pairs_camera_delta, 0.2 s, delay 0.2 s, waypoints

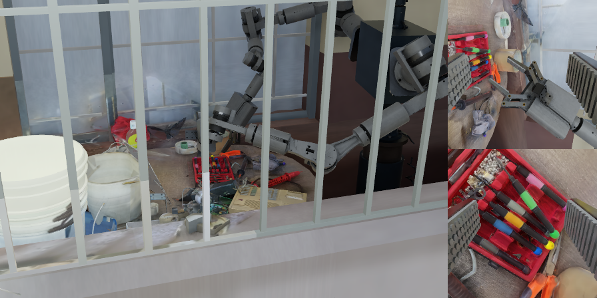R -23 -16 2013, -52 80 29, -63 -59 51, 64. L -77 -50 1780, -16 -6 99, -2 -100 -6, 70. Camera 871, 0 -92 -39

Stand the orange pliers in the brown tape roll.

R: position x=+6 y=-4 z=+17 rotation rx=-4.7 ry=+2.1 rz=+2.7 grip=-1 | L: position x=+0 y=+0 z=+1 rotation rx=-0.1 ry=+0.3 rz=-0.2 grip=+1
